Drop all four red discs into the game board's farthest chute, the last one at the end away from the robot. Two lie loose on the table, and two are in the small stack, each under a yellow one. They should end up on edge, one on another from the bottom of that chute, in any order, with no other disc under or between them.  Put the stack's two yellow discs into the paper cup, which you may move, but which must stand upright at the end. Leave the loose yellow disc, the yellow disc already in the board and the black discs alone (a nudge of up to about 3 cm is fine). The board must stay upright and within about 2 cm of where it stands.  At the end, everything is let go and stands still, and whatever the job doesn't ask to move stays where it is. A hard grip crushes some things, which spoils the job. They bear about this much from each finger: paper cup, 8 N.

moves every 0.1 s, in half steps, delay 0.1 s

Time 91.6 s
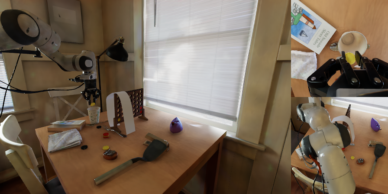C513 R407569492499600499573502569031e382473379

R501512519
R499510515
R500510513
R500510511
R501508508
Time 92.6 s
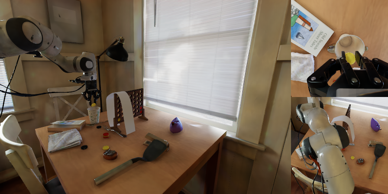C513 R408571495500600498572501570031e382478382

hold
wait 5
R497524503
R496542508
R497550510
R500556513
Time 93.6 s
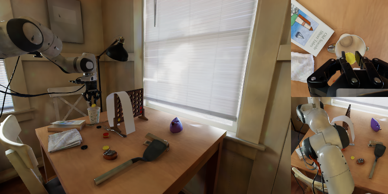C513 R407573495500600497571502570031e383479382

R500552517
R501544519
R501536519506502500490
R501528519506502500490
R501524519506502500490
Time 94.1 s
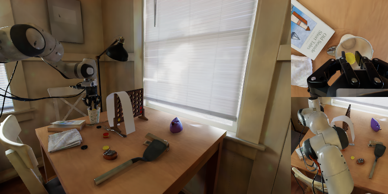C513 R407581494500600496571503570031e383483384

R500522517506502500490
R498522518505502502490
R497524516
R498520518
R500514517506502500490
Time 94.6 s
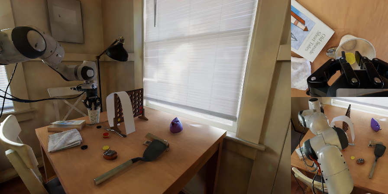C513 R407585494500600496571503570031e383484384

R499510520506502500490
R498506518506502500490
R498506518
R498506518
R497506514504502500514
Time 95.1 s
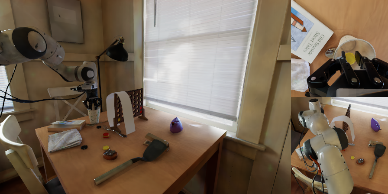C513 R408586495500600497571502570031e383485384

R497504510503502501506
R498502507501502502506
R498500505
hold
hold
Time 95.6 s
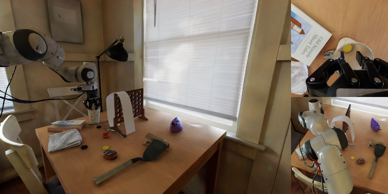C513 R407586497500600499571501570036e383486385

hold
R500498496
R500498494
R498498494
R499498496
